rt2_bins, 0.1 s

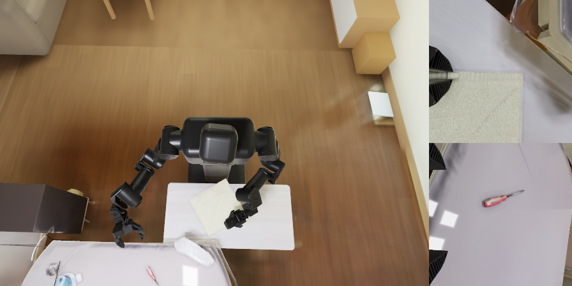R 475 -439 170, 75 30 -59, 36 -93 -1, 94. L 360 65 17, 24 -44 -86, -87 -49 1, 9. Camera 401 -15 1595, -33 0 -94, -1 100 0

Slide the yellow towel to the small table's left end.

0 128 128 128 128 128 128 0 130 113 128 128 127 138 255
